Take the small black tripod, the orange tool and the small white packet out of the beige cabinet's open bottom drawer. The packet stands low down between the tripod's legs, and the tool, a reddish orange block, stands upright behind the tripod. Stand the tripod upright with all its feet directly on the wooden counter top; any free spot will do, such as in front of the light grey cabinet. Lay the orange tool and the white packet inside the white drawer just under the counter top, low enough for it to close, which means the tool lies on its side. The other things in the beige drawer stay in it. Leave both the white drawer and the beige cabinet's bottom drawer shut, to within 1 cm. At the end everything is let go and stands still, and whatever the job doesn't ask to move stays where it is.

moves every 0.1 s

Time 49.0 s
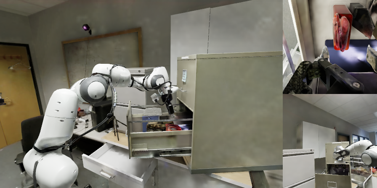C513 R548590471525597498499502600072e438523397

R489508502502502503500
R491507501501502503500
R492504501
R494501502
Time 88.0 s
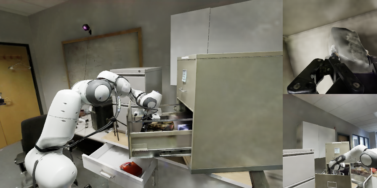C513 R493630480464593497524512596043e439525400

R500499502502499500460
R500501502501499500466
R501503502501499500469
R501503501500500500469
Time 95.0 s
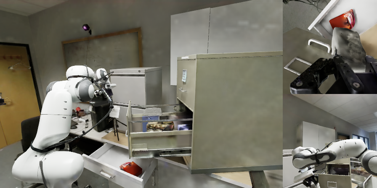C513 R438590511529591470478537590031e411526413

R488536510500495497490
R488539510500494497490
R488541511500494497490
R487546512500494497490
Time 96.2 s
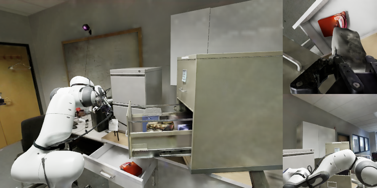C513 R431624519539587470470543585031e408536423

R491538505501494498490
R491540504502494498490
R491542503503493498490
R491547501503492498490
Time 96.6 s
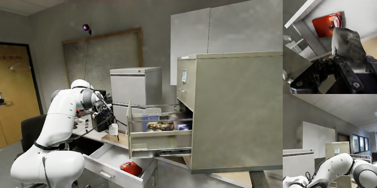C513 R430635521542586472467543584031e407540425

R492538499502494499490
R492540497503493499490
R492542497504493499490
R492546495504492499490
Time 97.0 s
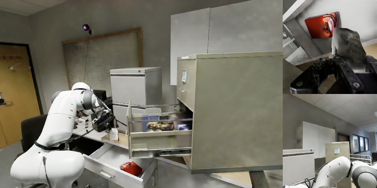C513 R429647521545586476463543583031e406542427

R493537494503493499490
R493539492504493499490
R494541491505492499490
R494545489506491500490
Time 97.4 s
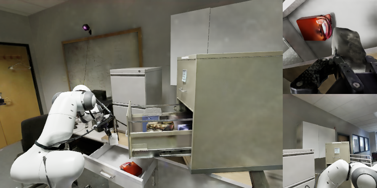C513 R428659520547586481459541581031e406543428

R495537489504493500490
R495538488504492500490
R495539488505492500490
R495544488506491499490
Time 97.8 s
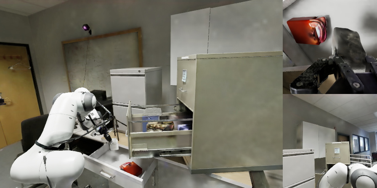C513 R428671518549586487454538580031e406545429

R494536488505493500490
R495538490504493500490
R496540494504494500490
R498545496504493500490
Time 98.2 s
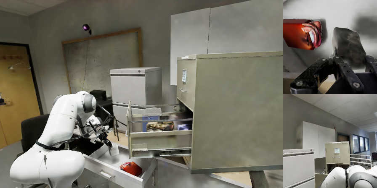C513 R428682516551586493450537578031e405548431

R497537497504495501490
R498538501503496501490
R499535505502497501490
R500533510502497501490
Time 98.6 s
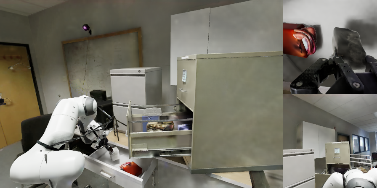C513 R429693516551586495448536577031e405554434

R499527512502498501490
R499525512502498501490
R498522511502498501490
R498520510502498501490
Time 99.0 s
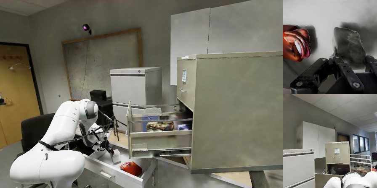C513 R430699518551586495448536577031e405560436

R497516508502498501490
R497514507502498501490
R496513506502498501490
R496512505502498502490
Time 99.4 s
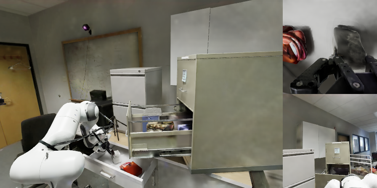C513 R431702519552585495448536577031e405563437

R496512505502498502490
R496513504502498501490
R496512503
R495510503
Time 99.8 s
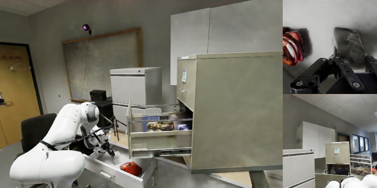C513 R431705519552586495448536577031e405565438

R495507503
R495506502
R494506502
R494506501
